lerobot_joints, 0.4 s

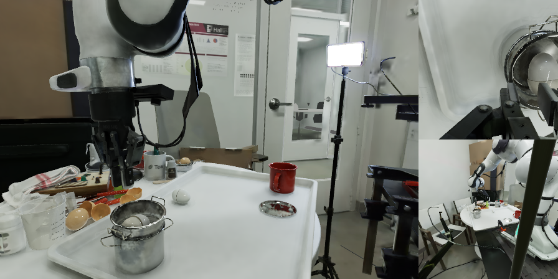R joints -4 49 22 -90 -24 131 -51, 654 169 154, -7 -3 -100, -98 18 6, 25. Camera 330 511 309, 39 -90 -17, -92 -40 0
{"j1.pos": -4.0, "j2.pos": 49.4, "j3.pos": 21.6, "j4.pos": -90.2, "j5.pos": -23.9, "j6.pos": 131.3, "j7.pos": -51.3, "grip.pos": 29}

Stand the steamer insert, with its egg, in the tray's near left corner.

{"j1.pos": -4.1, "j2.pos": 50.5, "j3.pos": 21.8, "j4.pos": -88.0, "j5.pos": -23.7, "j6.pos": 129.2, "j7.pos": -51.7, "grip.pos": 28}
